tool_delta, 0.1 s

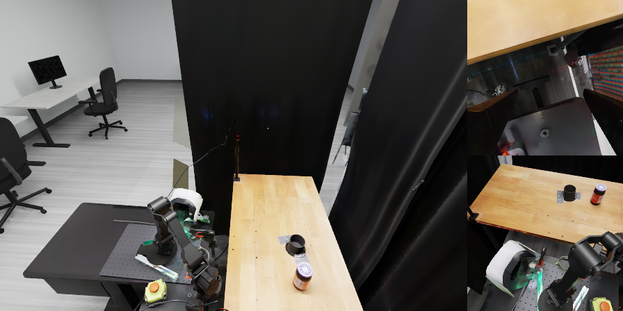R -118 1043 431, 16 97 -16, -34 -10 -93, 86. Camera 1076, 0 56 83, 100 0 0

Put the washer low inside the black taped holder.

R432497495508481502499
